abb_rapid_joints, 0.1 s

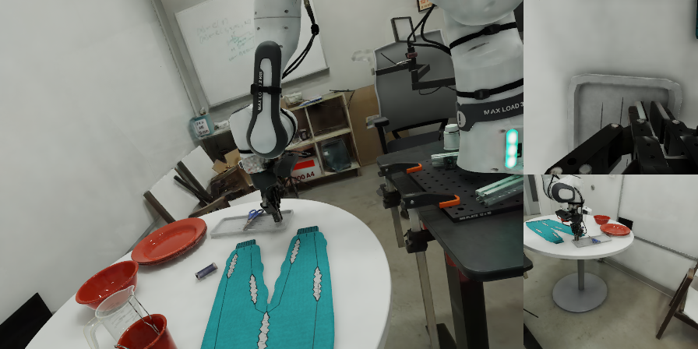R joints -17 40 1 -122 -3 162 -3, 524 -143 28, -2 1 -100, 18 98 1, 12. Camera 346 679 439, 21 -93 -30, -95 -11 -30
MoveAbsJ [-17.1,39.9,1.0,-122.4,-3.0,162.4,-2.9], vmax, fine, tool0;
g_MoveTo 12.1;

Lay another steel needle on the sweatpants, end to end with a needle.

MoveAbsJ [-17.1,42.2,0.9,-120.7,-3.0,164.2,-2.8], vmax, fine, tool0;
g_MoveTo 12.0;
